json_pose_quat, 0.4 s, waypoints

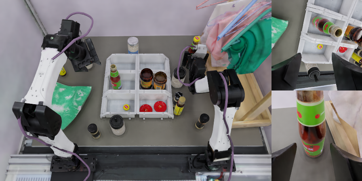R 549 -283 83, 98 -13 -13, -13 -99 0, 68. L 367 214 256, 46 -18 -87, 27 -91 32, 60. Camera -166 7 969, 49 2 -87, 0 -100 -2
{"right": {"position": [0.549, -0.283, 0.083], "rotation": [0.044, 0.750, -0.050, 0.658], "gripper": 0.068}, "left": {"position": [0.367, 0.214, 0.256], "rotation": [0.131, 0.952, 0.171, 0.217], "gripper": 0.060}}

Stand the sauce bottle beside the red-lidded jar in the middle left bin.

{"right": {"position": [0.550, -0.283, 0.090], "rotation": [0.043, 0.741, -0.044, 0.668]}, "left": {"position": [0.367, 0.214, 0.255]}}
